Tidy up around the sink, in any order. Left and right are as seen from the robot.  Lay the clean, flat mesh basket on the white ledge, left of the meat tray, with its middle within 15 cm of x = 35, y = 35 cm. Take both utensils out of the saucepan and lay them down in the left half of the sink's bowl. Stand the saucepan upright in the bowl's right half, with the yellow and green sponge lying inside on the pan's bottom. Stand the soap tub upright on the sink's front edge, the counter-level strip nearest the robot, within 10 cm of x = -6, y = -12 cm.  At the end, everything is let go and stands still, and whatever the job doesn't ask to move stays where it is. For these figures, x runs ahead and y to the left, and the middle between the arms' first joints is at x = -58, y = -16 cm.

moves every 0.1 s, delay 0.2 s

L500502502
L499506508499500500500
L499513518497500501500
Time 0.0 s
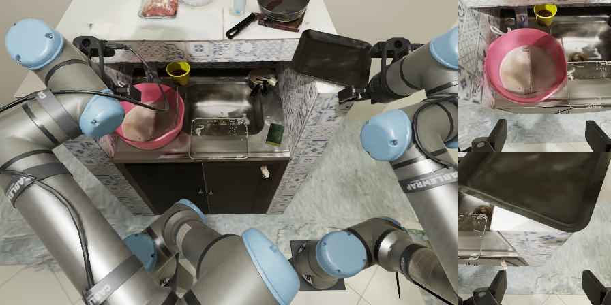C558 R592626376497588548600500506087 L428627372501588548600499499087

L500521529495500501500
L505530540494500502500
L512538549494500503500
L523546557495500505500
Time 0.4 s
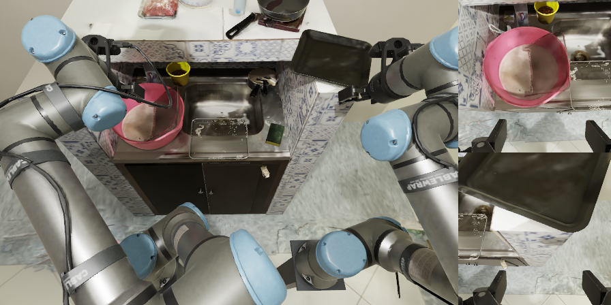C558 R592626376497588548600500506087 L428632379500590544600500499087

L535554562496500506500
L550561564497500507500
L566567561499500507500
L581571555501499508500
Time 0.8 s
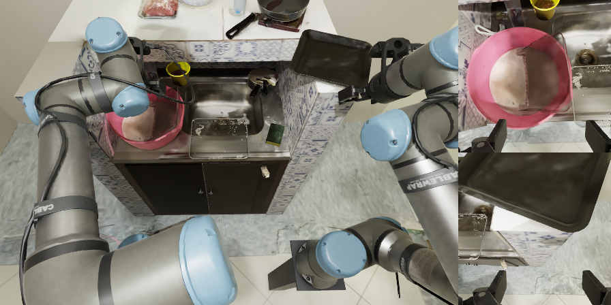C558 R592626376497588548600500506087 L437649400494592539600507499087

L593574544504499508500
L602575531505500507500
L606574516507500506500
L605571502509500505500
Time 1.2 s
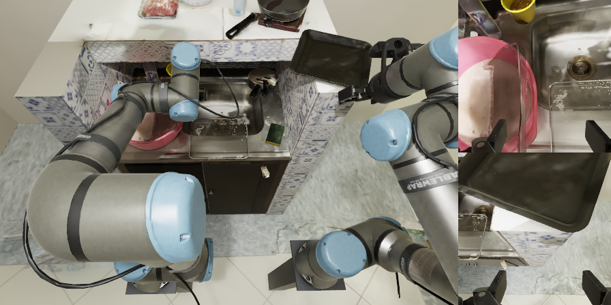C558 R592626376497588548600500506087 L467675418485590541599517500087

L600567489510500504500
L590560480510501503500
L576551475509501501500
L561542474508501501500
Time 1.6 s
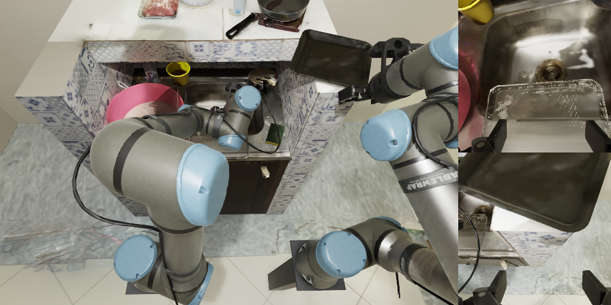C558 R592626376497588548600500506087 L505700418480584551597522502087

L544531477506501500500
L527519485504500500500
L511508493
L503503498
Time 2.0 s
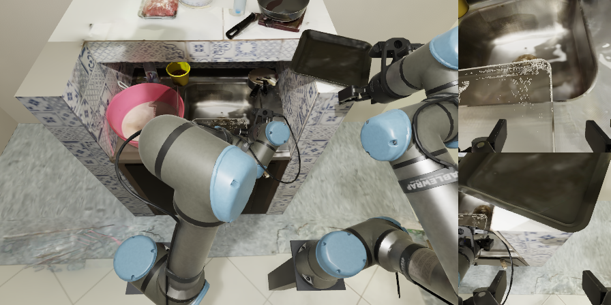C558 R592626376497588548600500506087 L526714409480578559597523503087

hold
hold
hold
L499506502500500500460
L498512504500500500460
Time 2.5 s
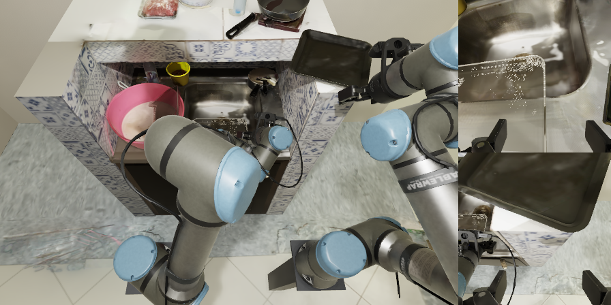C558 R592626376497588548600500506087 L527715408480578559597523504087

L497516505500500500460
L497516505500500500462
L498512504500500500477
L498512505499500500488
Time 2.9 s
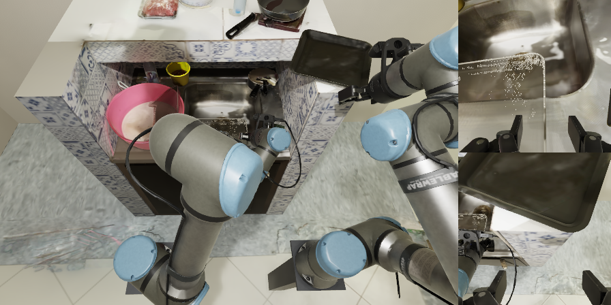C558 R592626376497588548600500506087 L527719410480578560597522504049

L498511507
L498512509
L498511509
L498510508
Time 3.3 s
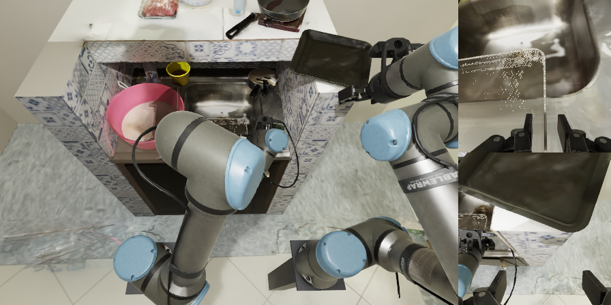C558 R592626376497588548600500506087 L526724411479578559597523504032

L499506506
L500502503
hold
L500500501501500500468
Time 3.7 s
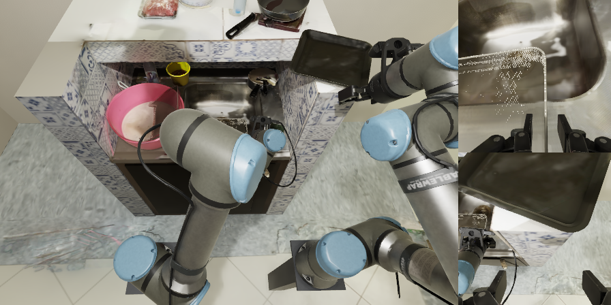C558 R592626376497588548600500506087 L525727414479578559597523504032

L500500501501500500468
L500500500500500500471
L500500499499500500486
hold
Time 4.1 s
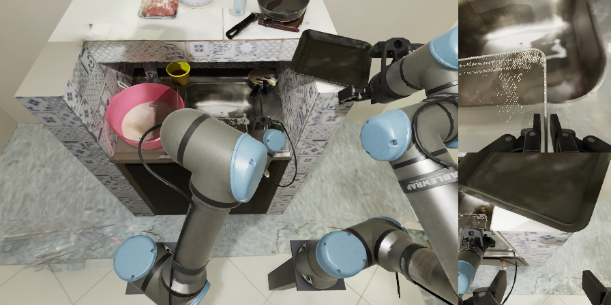C558 R592626376497588548600500506087 L525727414479578559597523504009

hold
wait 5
L500494501
L501488501
L501482501
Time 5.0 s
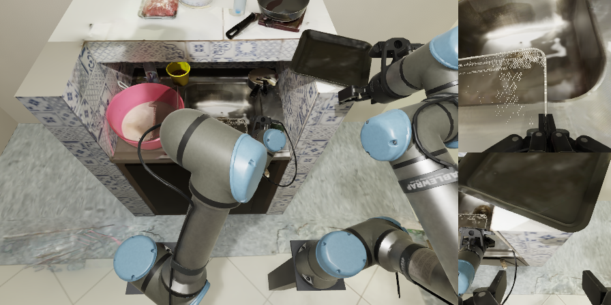C558 R592626376497588548600500506087 L525727414479578559597523504004

L501481501
L500481501
L500481502
L501484502
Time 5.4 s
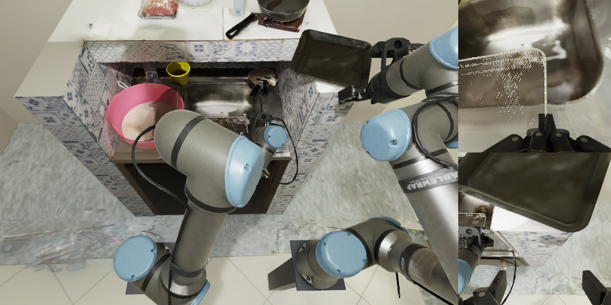C558 R592626376497588548600500506087 L525722413479579558597523504004

L501490502
L500496501
L500497501
L500498501
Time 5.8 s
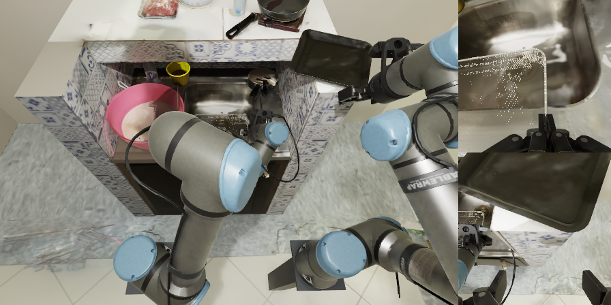C558 R592626376497588548600500506087 L525718414479579558597523504004

L500498501
L500498501
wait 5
L501494500
L504477498
L507453494
L510431489
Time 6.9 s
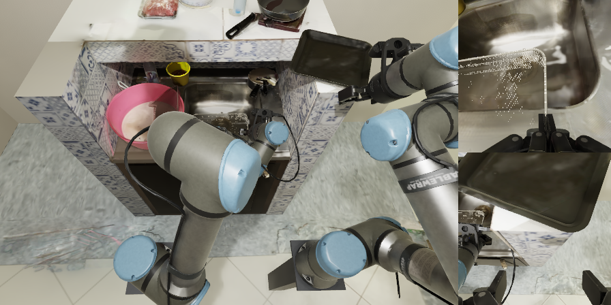C558 R592626376497588548600500506087 L525716414479578559597523504004

L508419484
L505416479
L502421476
L500435476
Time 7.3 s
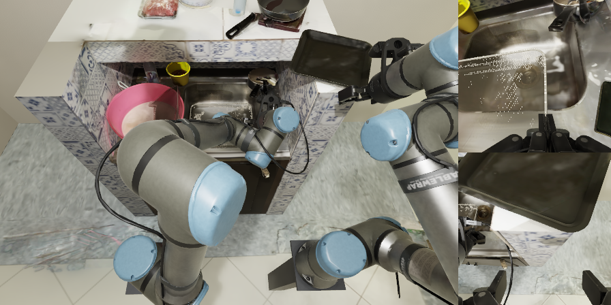C558 R592626376497588548600500506087 L527692409479578559597523504004

L499458483
L499481492
L500495499
hold
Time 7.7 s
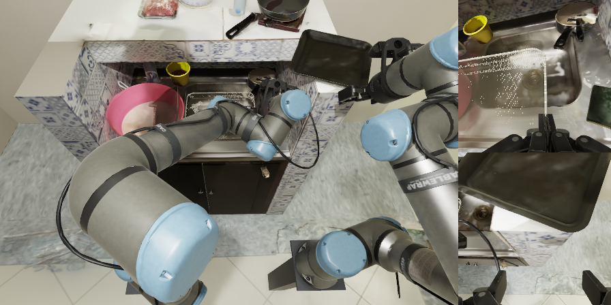C558 R592626376497588548600500506087 L527671402479578559597523504004

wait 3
L493494503
L471477510499501500497
L440454518498501499497
L411433518497502498497
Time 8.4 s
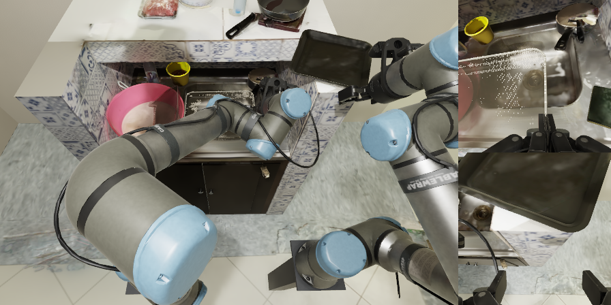C558 R592626376497588548600500506087 L525669402479578559597523504004

L394422510498502498497
L389416497500503499497
L395420484502503500497
L411429474503503501497
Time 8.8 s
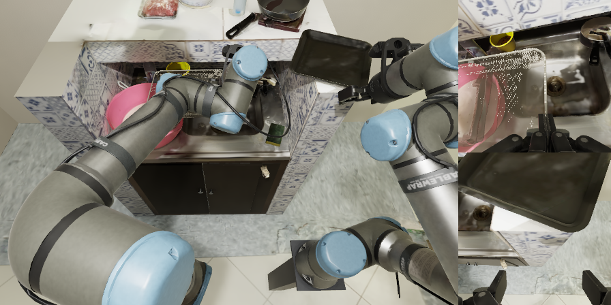C558 R592626376497588548600500506087 L494646408482580557598521501004

L434445472503503502497
L460465479502502502497
L483485490
L496497498
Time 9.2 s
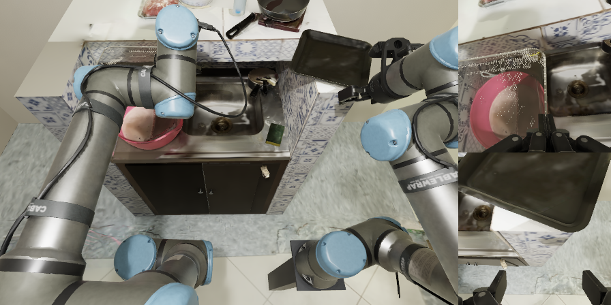C558 R592626376497588548600500506087 L463622400483578560597522498004

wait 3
L499498505
L494493519
L487486540
L479482561500499499497
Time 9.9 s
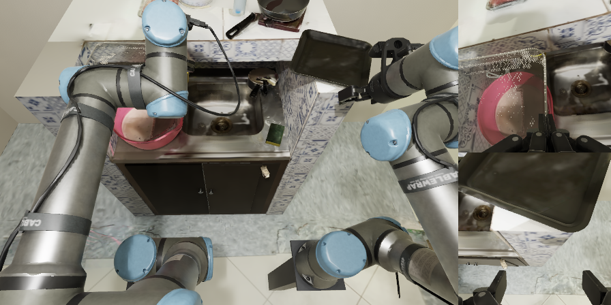C558 R592626376497588548600500506087 L460619400483578560597523498004

L470481578
L460484591500498500497
L451490599
L443497603500498500497
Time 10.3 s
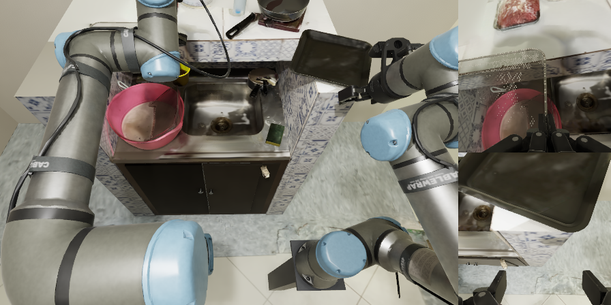C558 R592626376497588548600500506087 L452612422483578560598522499004

L437506602
L433515597500498500497
L432524587
L436526575
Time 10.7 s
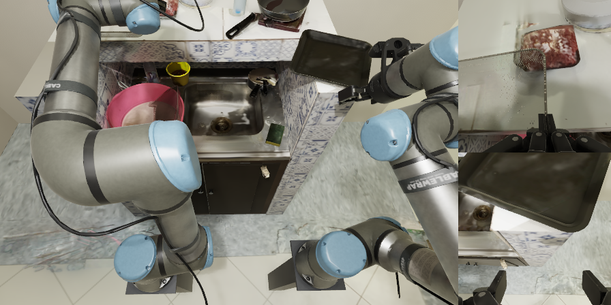C558 R592626376497588548600500506087 L432612460482578560597522501004

L443527560500499500497
L456523544
L472517526
L488507511
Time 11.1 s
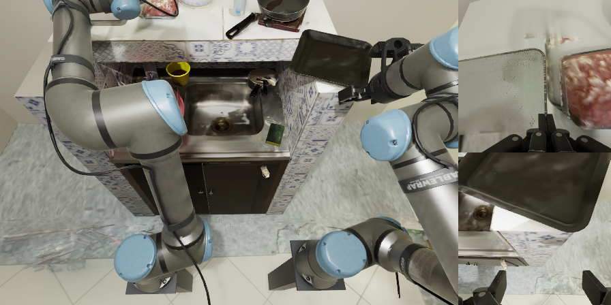C558 R592626376497588548600500506087 L410620486481578560597523502004

L497503503
hold
hold
hold
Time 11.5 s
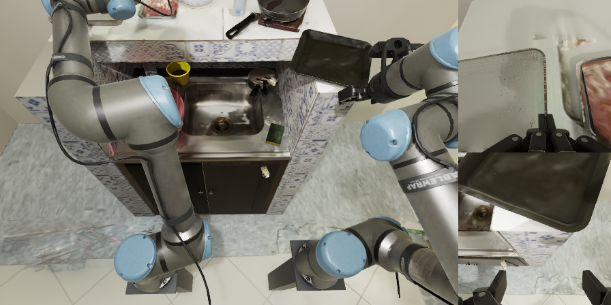C558 R592626376497588548600500506087 L405623491480578560597523503004

hold
L500507500
L500513500
L500518500499499500497
L500513500
L500509499
L501510500
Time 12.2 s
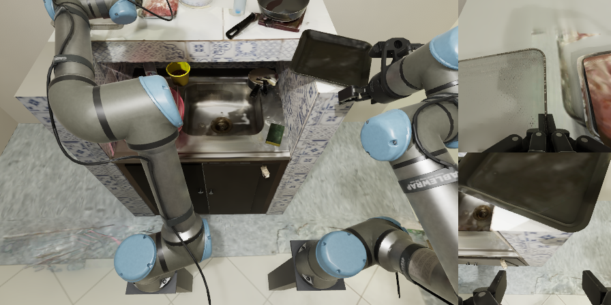C558 R592626376497588548600500506087 L405628491480578559597523503004

L501506500
L500502500
L500501499500500499523
L500501499500500499523
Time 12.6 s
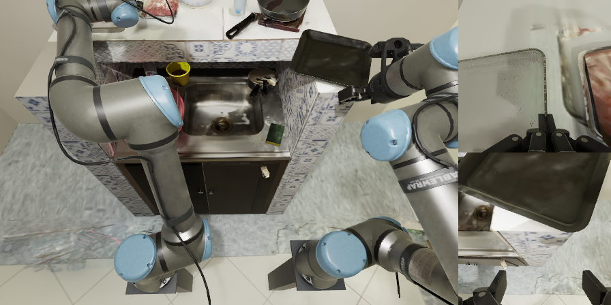C558 R592626376497588548600500506087 L405630491480578559597523503004

L500501499500500500522
L501500499500500500510
hold
hold
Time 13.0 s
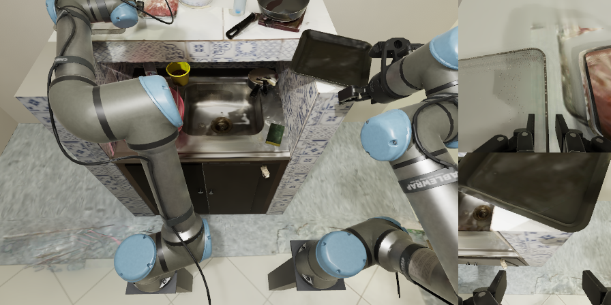C558 R592626376497588548600500506087 L404631491480578559597522503027

hold
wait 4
L501495499
L502489499
L502483498
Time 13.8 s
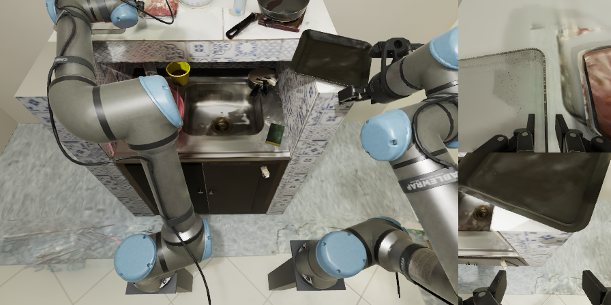C558 R592626376497588548600500506087 L405630491481578559598522503027

L502481498
L502486498
L503486499500500500522
L503485498500500500522
